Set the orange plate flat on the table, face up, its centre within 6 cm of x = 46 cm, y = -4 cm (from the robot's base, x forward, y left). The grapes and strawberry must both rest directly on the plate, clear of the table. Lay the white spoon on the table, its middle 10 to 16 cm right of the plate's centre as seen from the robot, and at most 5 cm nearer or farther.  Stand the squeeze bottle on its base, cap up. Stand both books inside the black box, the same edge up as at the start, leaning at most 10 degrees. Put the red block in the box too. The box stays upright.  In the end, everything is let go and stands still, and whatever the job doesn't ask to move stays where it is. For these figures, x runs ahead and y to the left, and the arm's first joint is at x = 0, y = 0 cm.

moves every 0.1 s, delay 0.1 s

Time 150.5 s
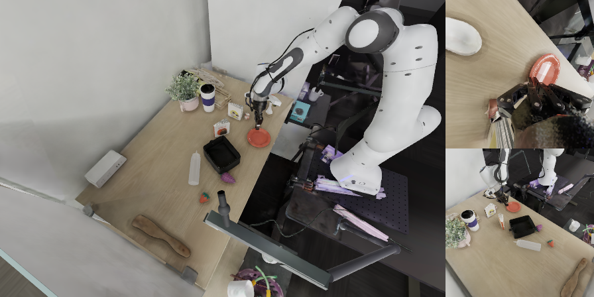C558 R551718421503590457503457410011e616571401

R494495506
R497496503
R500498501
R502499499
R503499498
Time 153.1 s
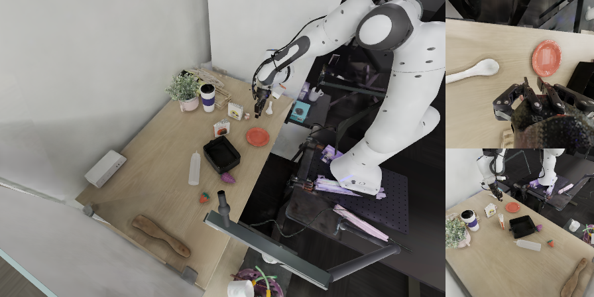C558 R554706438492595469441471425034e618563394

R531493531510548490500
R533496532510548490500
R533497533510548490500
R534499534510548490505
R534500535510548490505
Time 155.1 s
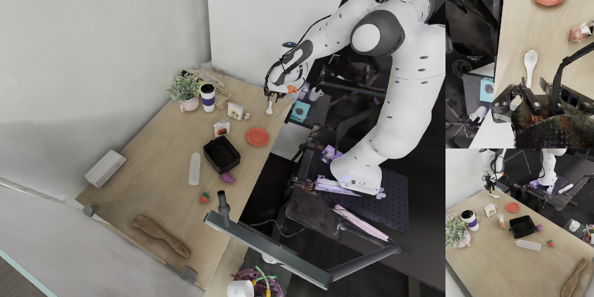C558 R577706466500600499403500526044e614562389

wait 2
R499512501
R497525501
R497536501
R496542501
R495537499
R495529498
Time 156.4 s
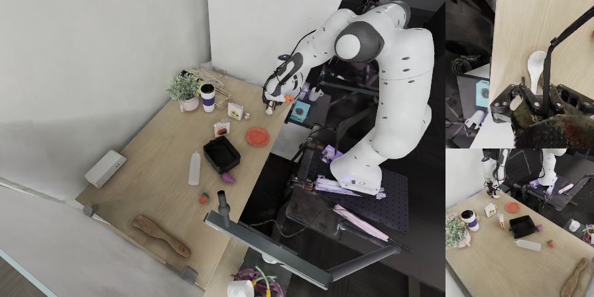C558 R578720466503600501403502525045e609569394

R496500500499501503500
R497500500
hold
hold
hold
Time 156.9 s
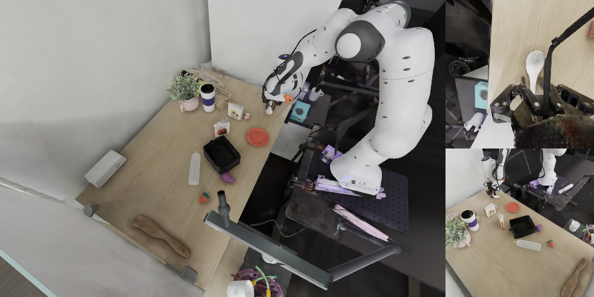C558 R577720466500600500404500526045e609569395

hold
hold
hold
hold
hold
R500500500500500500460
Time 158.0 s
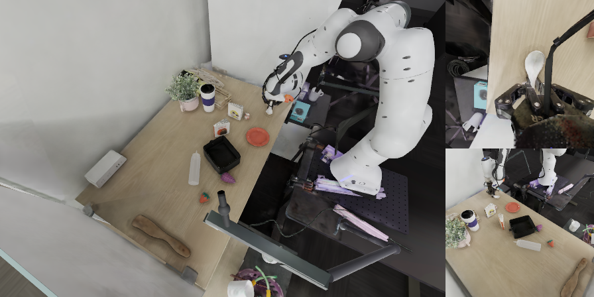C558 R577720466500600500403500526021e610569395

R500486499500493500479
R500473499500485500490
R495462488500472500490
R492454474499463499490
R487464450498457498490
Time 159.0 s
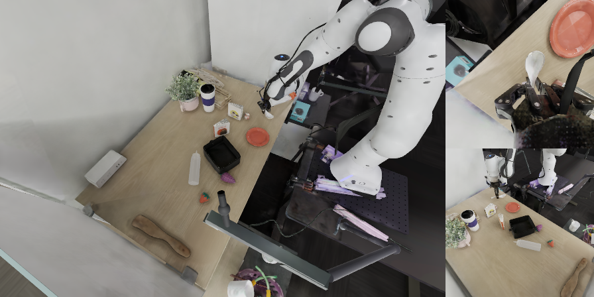C558 R564711446499600499410498456021e613560386

R507528485501491499490
R510526494501496499490
R509518498501498499490
R507509498
R504503499
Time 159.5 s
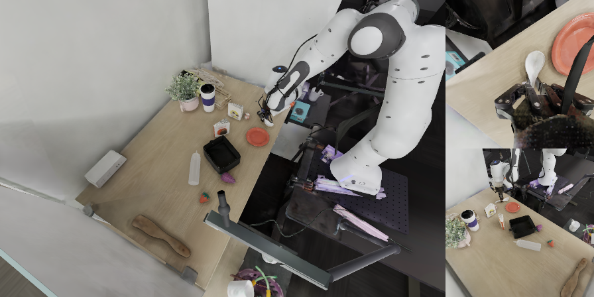C558 R564720439499600499416499446021e610563388

R503500499
R503500499
R503500499
R504500499
R504500499
R504500499
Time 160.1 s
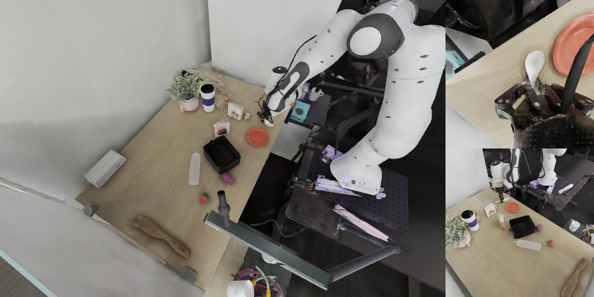C558 R564720439500600499416499445021e610563388

R503500499
R503500498
R503500498
R502500498
R502500498
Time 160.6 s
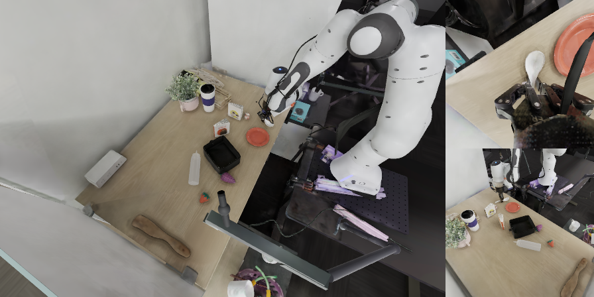C558 R565720440500600500416500445021e610563388

hold
hold
hold
R500500499500500500517
R500499499500500500517
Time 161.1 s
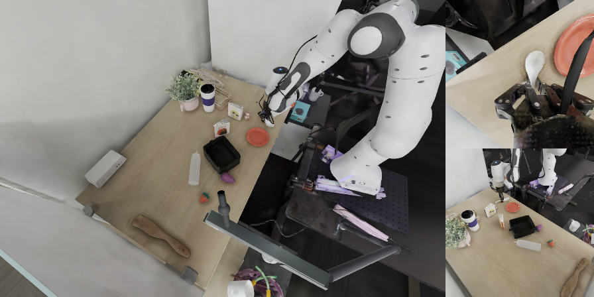C558 R565720439500600500416500446021e610563388

R499499499500500500517
R498498501500499500509
R496497503
R496497503
R496497503
R496498503
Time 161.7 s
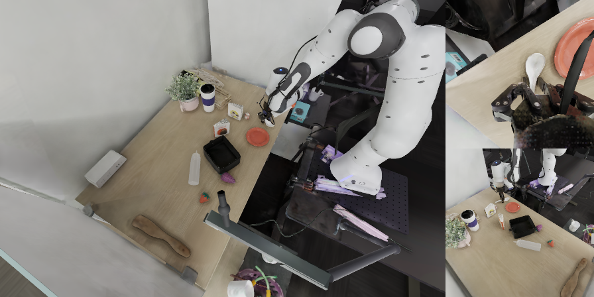C558 R566721438500600499416500445038e610563388

R497499502
R498500501
hold
hold
hold
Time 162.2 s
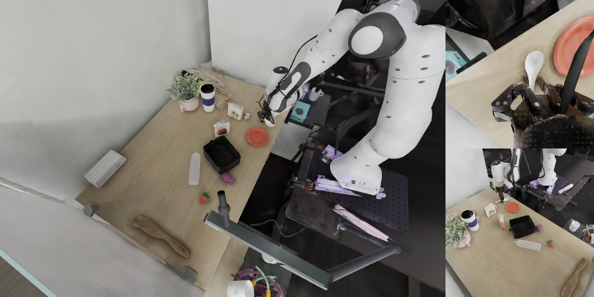C558 R565720439500600500416500445038e611562388

hold
R500489500501493501500
R500476500502487502500
R490463502504476505500
R484454503505468507500
R473459504505462509512
R465468505506460509512
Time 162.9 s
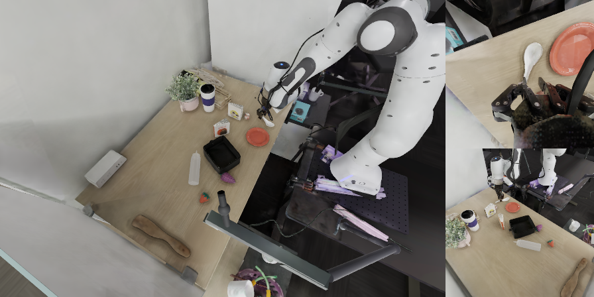C558 R558709441492600504436498423041e615559387

R460482506505462508516
R455492509505464508507
R461499510504472507509
R468504511503478505500
R480507509502487503500
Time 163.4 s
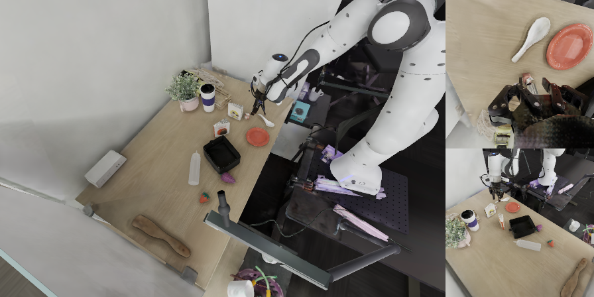C558 R543703442482598504473499404060e619558388

R489508507501493502500
R494507505500496502500
R496505504
R497504504
R498504504
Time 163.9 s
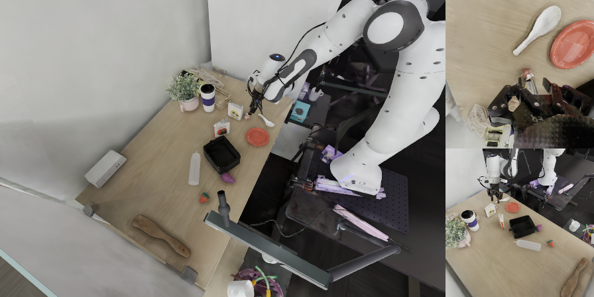C558 R541704444481598504479500402060e618560391

R498503503
R498503502
R498502501
hold
hold
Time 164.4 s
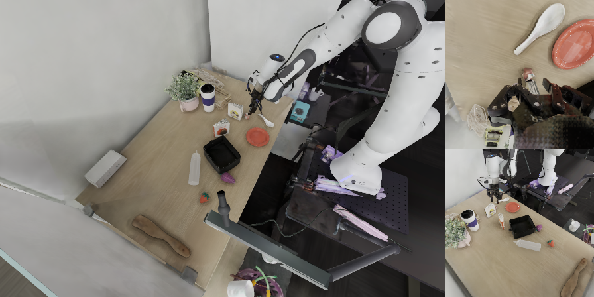C558 R541705444480598503480499402060e618561392

hold
hold
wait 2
R498508502500506500500
R496518505500511500500
R494529506500510499500
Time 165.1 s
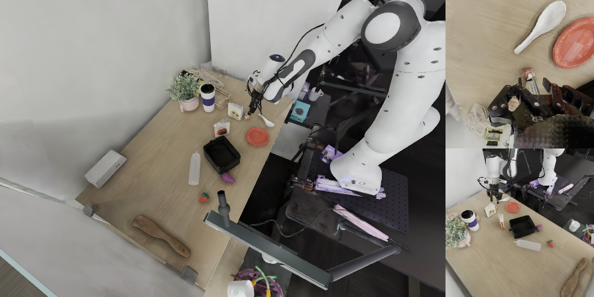C558 R540705445479598504479499402060e618562393

R491537505500508499500
R491537503500505499500
R493534502500504499500
R496523503
R497513503
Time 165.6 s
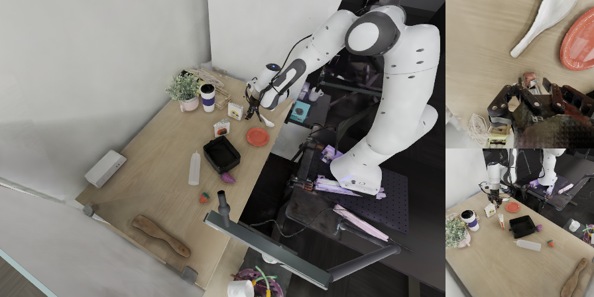C558 R539718445480598504473499404060e612569396

R498505504
R499500504
R499499503
R500500502
hold
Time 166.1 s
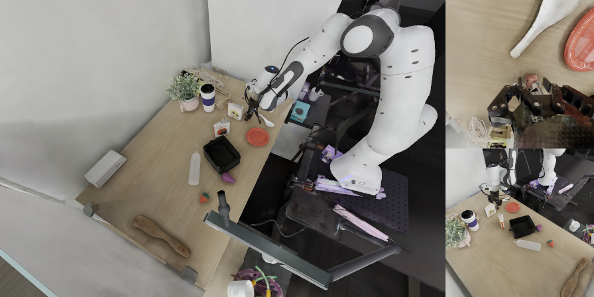C558 R538719446480598505472499404060e611571397

hold
hold
hold
hold
hold
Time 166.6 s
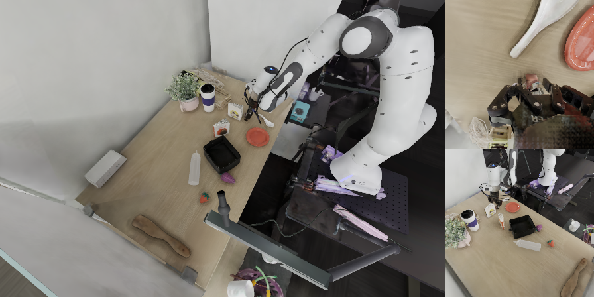C558 R538719446481598506471500404060e610571397

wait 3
R500499500500499500460
R500499500500499500460
R500499500500499500460
R500499499500500500460
R501499499500500500464
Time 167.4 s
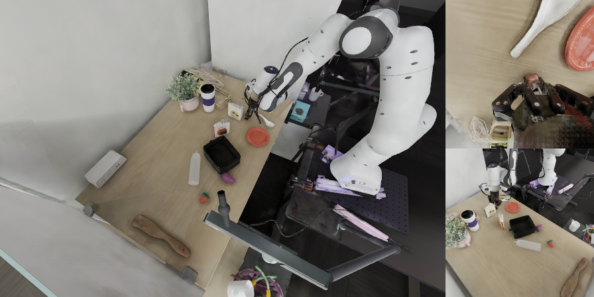C558 R538719446481598506471500404033e610571397

R501499499500500500471
R501486499500500500471
R501472499500500500471
R501447499
R503427496
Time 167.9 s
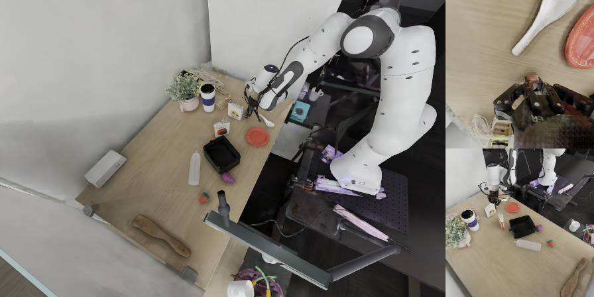C558 R537714447480598507471501404029e612567394

R502415486499497499490
R502411476498495499490
R492433452498488499490
R483455433498480499490
R476485420498475499490
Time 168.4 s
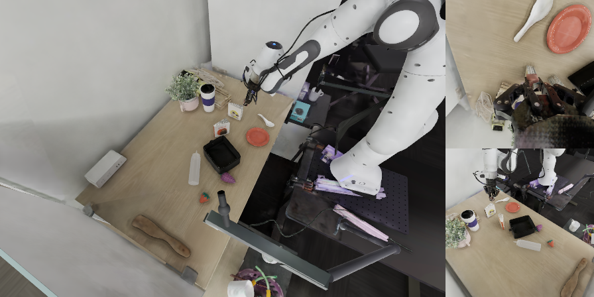C558 R532688443479598506478502402029e619556384

R472506416498473499490
R471519418498472499490
R469523422498472500490
R465524426499472500490
R462525428500472501490
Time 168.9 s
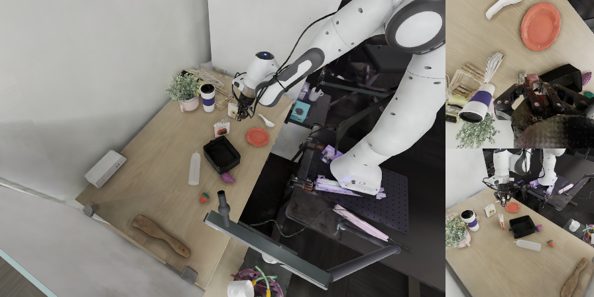C558 R519689409481598497515500401029e615554377

R459524429500472501490
R455522429499473502490
R455518434499475502490
R457516440499478502490
R465512454499483502490
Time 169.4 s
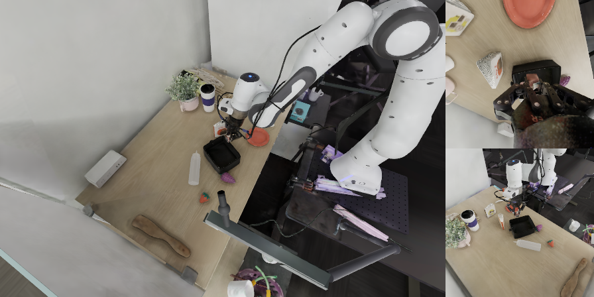C558 R506695382483598491545500411029e607558375

R473510466499487501490
R482507483499491501490
R489505493499494500490
R494504499499496500490
R496503500
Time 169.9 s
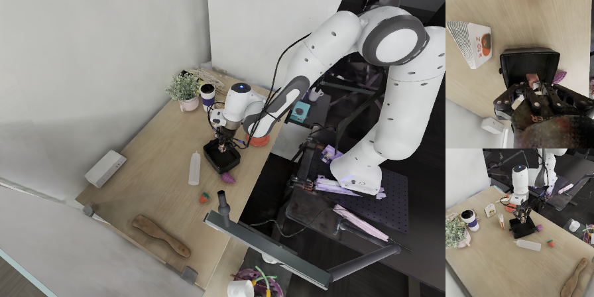C558 R500697373482598490553501416029e602561375

R497503499
R497502499
R498502499
R498502499
hold
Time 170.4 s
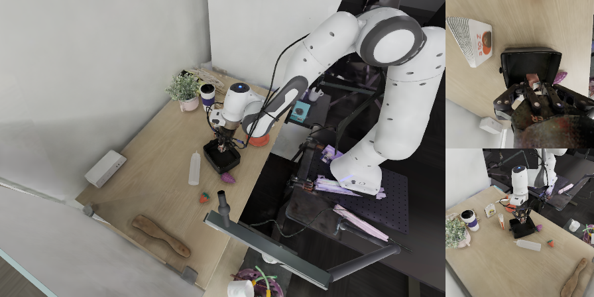C558 R499698374482598489555501417029e601562375

hold
hold
hold
hold
hold
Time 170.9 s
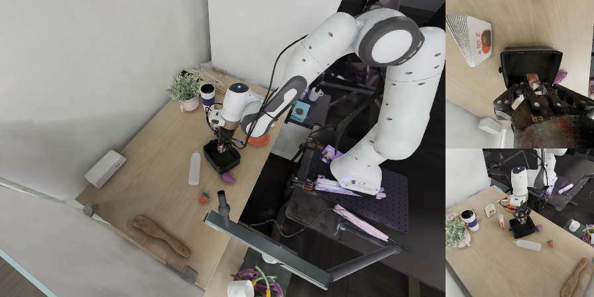C558 R499698373483598488556500417029e600563376

R499509501
R497519501
R497533501
R496544502
R494545503
R493542502
R494532501
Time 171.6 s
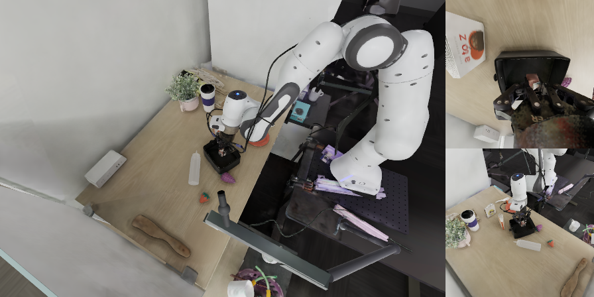C558 R500711373485598487556497417029e596569379

R496522501502500502490
R496512502502501502490
R495505503503501503490
R494502503503501503490
R495501503503501503490
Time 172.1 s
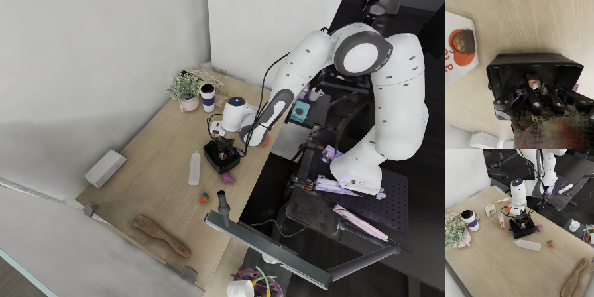C558 R500716373485598486556497417029e593573380

R496501502503501502490
R496501502502501502490
R497501501
R498501501
hold
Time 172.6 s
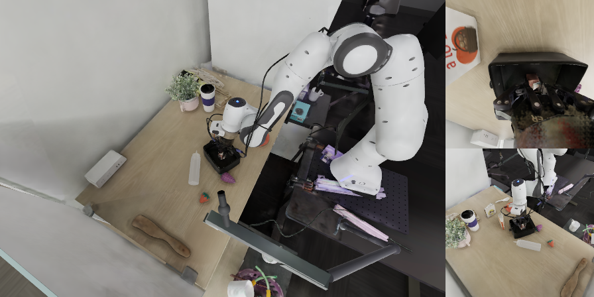C558 R499716373483598488556500417029e592573379

hold
hold
hold
hold
R501500499500500500515
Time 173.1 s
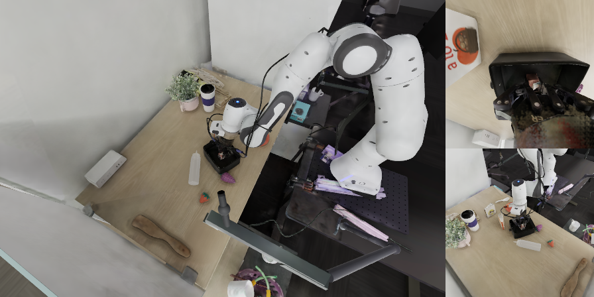C558 R499717374483598488556500417029e592573379

R500499499500500500515
R500499499500500500515
R501499499500500500508
hold
hold
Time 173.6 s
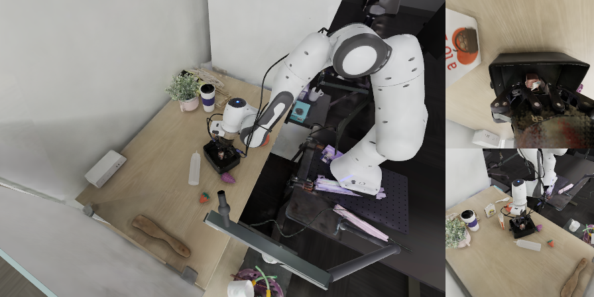C558 R499717374483598488556500417044e592572377

R501486500502506499500
R501473500504512499500
R501450500507523498500
R504430500510532497500
R509426495511538495506
R514430490511541494506
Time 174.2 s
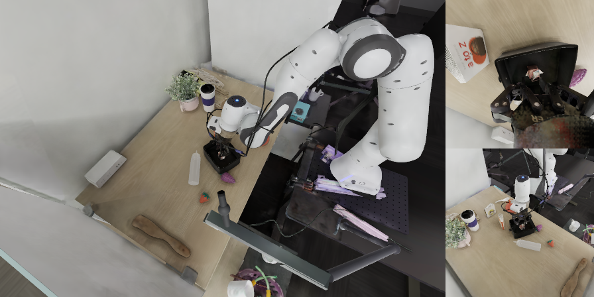C558 R495703374482598500530506405045e594566367

R518451483511542494515
R520472480511542494510
R521496471511543494515
R519511465511543493507
R515520455511543493508
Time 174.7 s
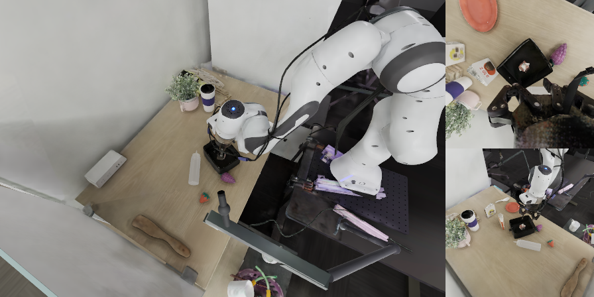C558 R499692363493598520478518404068e598558348

R509524449512543494500
R505527448512540494500
R503529449511536494500
R501525462509529495500
R500520472506523495500
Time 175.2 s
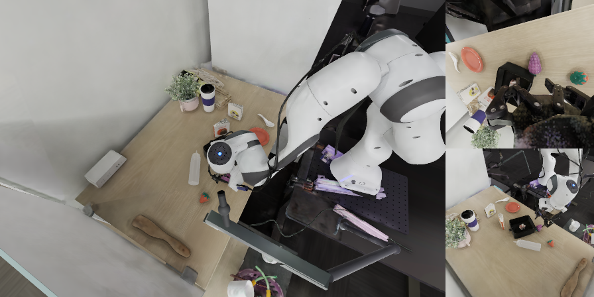C558 R503700341509594532438531428070e592564335

R500513487503515496500
R500506496501509496500
R502502501500505496500
R504500502500503496500
R505500500499503495500
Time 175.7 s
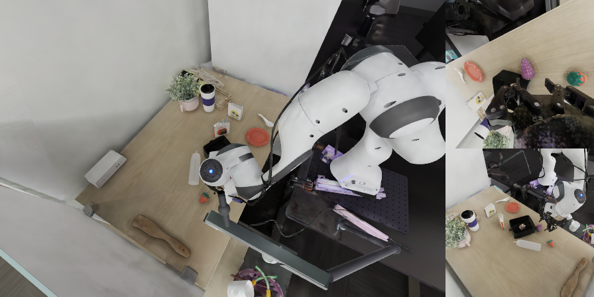C558 R501703338512593534430533436070e588570331

R506501499499503495500
R504501499499502496500
R502502499
R501501499
hold
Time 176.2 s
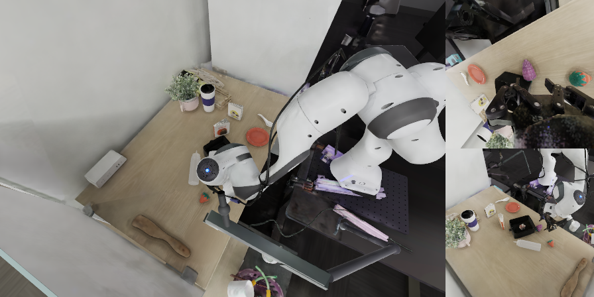C558 R503703338517593534429535439070e587570331

hold
hold
hold
hold
R501511505500501501500
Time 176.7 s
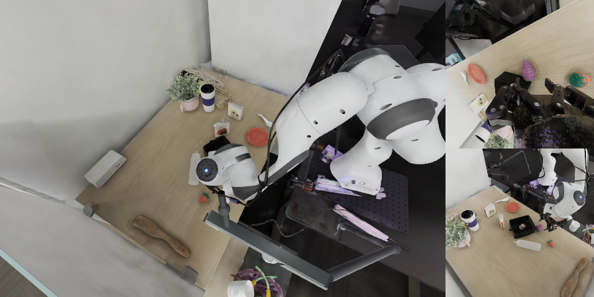C558 R503704338517593533430536438070e586571331

R502522509501503501500
R503532512501503502500
R503538514500502502500
R504537513500502503500
R506533512500502503500
R504522508500502504500
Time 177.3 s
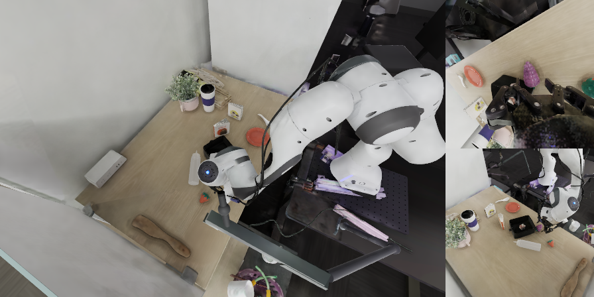C558 R505715342520592534430538439070e583575331

R502512504500502504500
R501504501500501504500
R500501501499501504500
R500500501500501504500
R501500501500501504500
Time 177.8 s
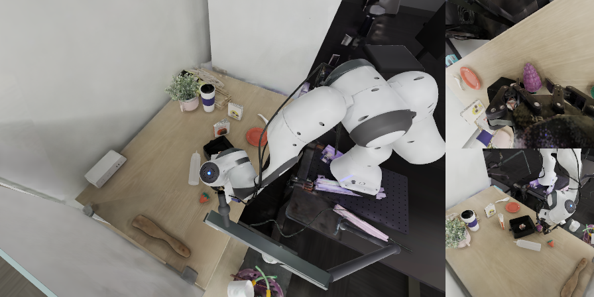C558 R505718343519592534430537439070e582577331

R502500501500501503500
R503499502
R502497502
R502496502
R501497501
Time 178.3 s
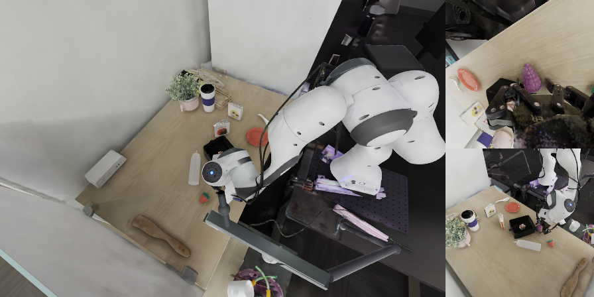C558 R506718343517593533428535440070e582577331

hold
hold
hold
hold
hold
R499501499500500500460
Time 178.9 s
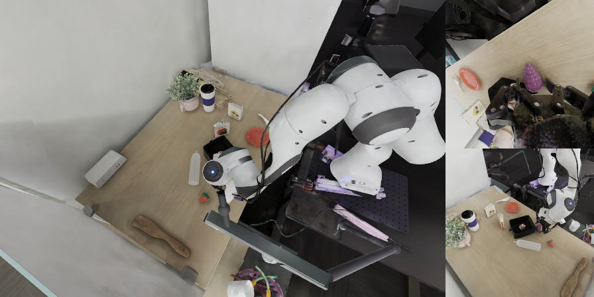C558 R506717343517593534428535440070e583576331

R499501499500500500460
R499501499500500500460
R499501499500500500460
R499501499500500500460
R499501499500500500460
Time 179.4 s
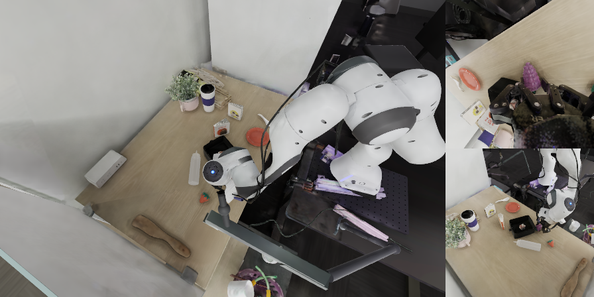C558 R506717343517593534428535440050e583575331

R503489494500500500460
R507478488
R511455494
R517434503
R530433528
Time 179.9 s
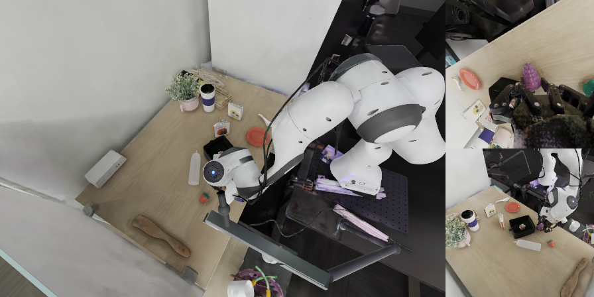C558 R506713341515593533428533439050e586573332

R542439548
R553456566500499497490
R559469575499498496490
R560481575499497497490
R557487572498497499490
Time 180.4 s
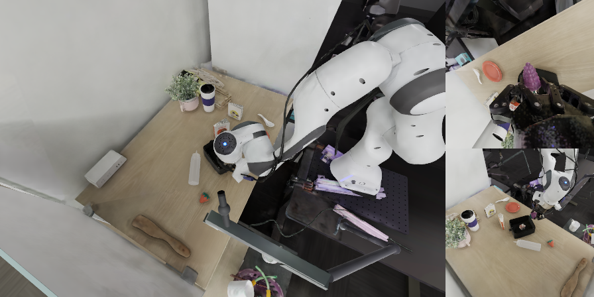C558 R519695363517592535427536441050e599558340

R556496569498496500490
R554502567498496500490
R549515565498497500490
R544525563498497500490
R539535559498497499490
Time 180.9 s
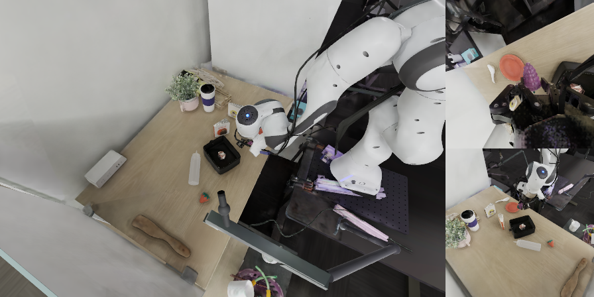C558 R537698390516592534428535440050e605553349

R535541555499497499490
R524543540499497499490
R514543526500497499490
R506535513500497499490
R502527506
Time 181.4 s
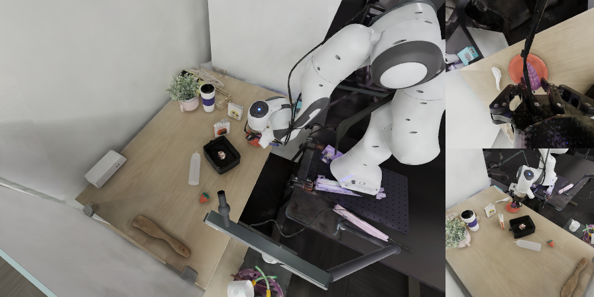C558 R548713403516593533429534438049e600557354

R498515506
R496506508
R494501509
R495501508
R495501508
R495501508
R495501507
